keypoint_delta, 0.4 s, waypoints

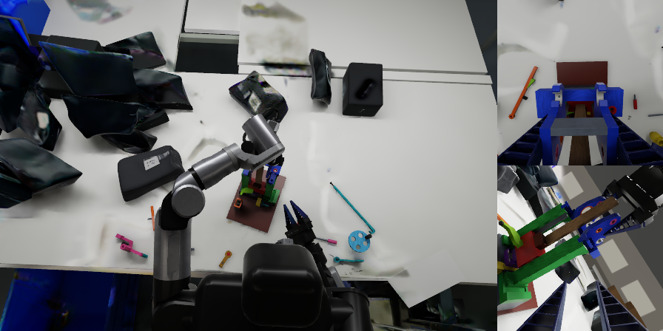R 164 1098 291, -45 -10 89, 47 -87 14, 38. L 74 1017 436, 8 97 24, 94 0 -34, 70. Camera 1298, 2 93 38, 100 -2 0

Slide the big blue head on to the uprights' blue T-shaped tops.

R501501501496503498501496500 L497500494464499516542501487
